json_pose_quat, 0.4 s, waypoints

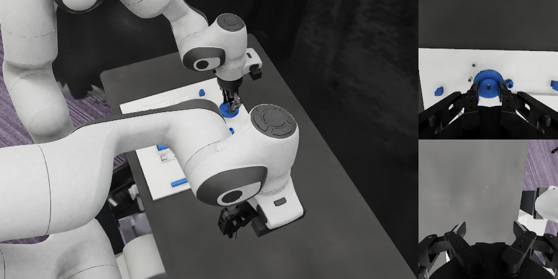R 326 -255 307, -3 -2 -100, -100 -2 3, 85. L 513 227 87, 5 3 -100, -3 -100 -3, 31. Camera 86 -585 1140, 24 54 -80, 91 -41 0
{"right": {"position": [0.326, -0.255, 0.307], "rotation": [0.016, 0.713, -0.701, -0.005], "gripper": 0.085}, "left": {"position": [0.513, 0.227, 0.087], "rotation": [0.017, -1.000, 0.013, -0.023], "gripper": 0.031}}

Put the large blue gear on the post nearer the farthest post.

{"left": {"position": [0.503, 0.277, 0.075], "rotation": [0.005, -0.998, 0.021, -0.054], "gripper": 0.000}}
